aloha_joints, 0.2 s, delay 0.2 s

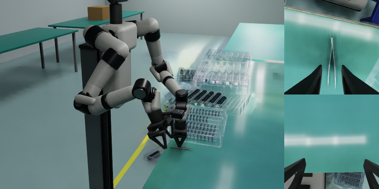R joints 21 36 33 -140 65 89 19, 411 -331 229, 46 1 -89, 1 -100 0, 89. L joints -7 28 -49 -100 -79 -28 -75, 365 15 31, 1 -1 -100, -24 97 -1, 31. Torso joints 709. Base. Camera 745 -1402 830, -36 87 -34, 92 38 0
[-0.124, 0.491, -0.848, -1.748, -1.377, -0.484, -1.310, 0.34, 0.365, 0.633, 0.568, -2.438, 1.126, 1.557, 0.337, 0.99, 0.709, 0.000, 0.000, 0.000]

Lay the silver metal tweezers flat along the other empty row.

[-0.124, 0.459, -0.848, -1.679, -1.413, -0.499, -1.271, 0.19, 0.365, 0.633, 0.568, -2.438, 1.126, 1.557, 0.337, 1.00, 0.709, 0.000, 0.000, 0.000]
